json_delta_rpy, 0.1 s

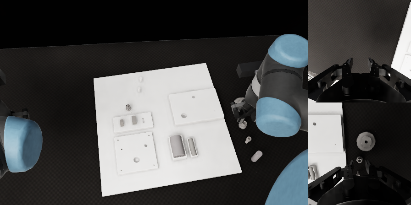R 507 -277 58, 1 0 -100, 15 -99 0, 33. L 422 331 141, 0 0 -100, 28 -96 0, 42. Camera 153 -8 760, 50 0 -87, -1 -100 0

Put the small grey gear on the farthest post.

{"right": {"position": {"x": -0.1, "y": -0.2, "z": -2.2}}}
